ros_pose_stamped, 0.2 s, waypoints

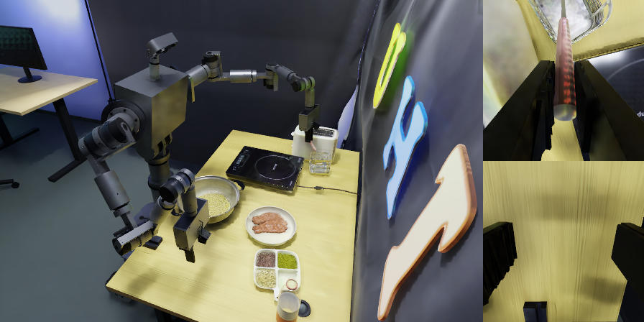R 347 -459 147, 2 -1 -100, -1 -100 1, 72. L 587 340 182, 11 0 -99, -27 -96 -3, 14. Camera 705 -1009 939, -28 78 -56, 94 34 0
right_pose: {position: {x: 0.3473, y: -0.4587, z: 0.1473}, orientation: {x: 1.000, y: -0.003, z: 0.010, w: 0.005}}
right_gripper: {position: 0.0720}
left_pose: {position: {x: 0.5867, y: 0.3402, z: 0.1819}, orientation: {x: -0.989, y: 0.135, z: -0.054, w: 0.008}}
left_gripper: {position: 0.0135}

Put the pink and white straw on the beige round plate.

right_pose: {position: {x: 0.3474, y: -0.4586, z: 0.1475}, orientation: {x: 1.000, y: -0.003, z: 0.010, w: 0.005}}
left_pose: {position: {x: 0.5855, y: 0.3401, z: 0.1934}, orientation: {x: -0.989, y: 0.133, z: -0.057, w: 0.005}}
left_gripper: {position: 0.0048}
